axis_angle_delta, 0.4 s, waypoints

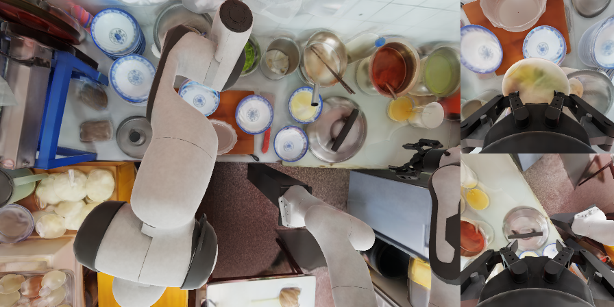R 255 -508 350, -1 0 -100, -82 57 1, 85. L 567 128 221, 3 3 -100, 27 96 4, 63. Camera 318 185 969, -9 -14 -99, 2 -99 14

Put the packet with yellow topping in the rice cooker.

right position: 0.0 0.0 0.0; rotation: -0.65 0.76 -0.02 0.1
left position: 9.9 10.3 0.0; rotation: -0.99 -0.09 0.14 2.0; gripper: 2.3
